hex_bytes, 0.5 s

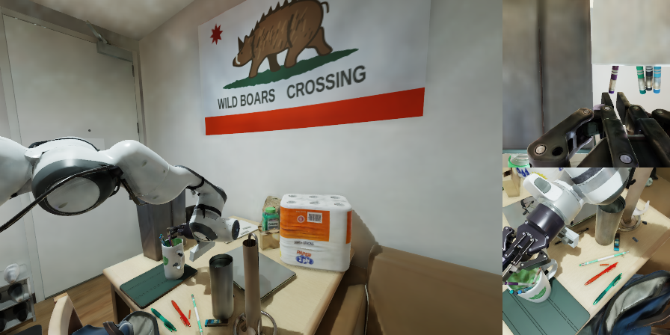R -359 367 846, -87 19 46, -47 -1 -88, 14. Camera 575, 0 11 99, 100 2 0

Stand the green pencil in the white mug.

60E8276A88B9A11836D7F
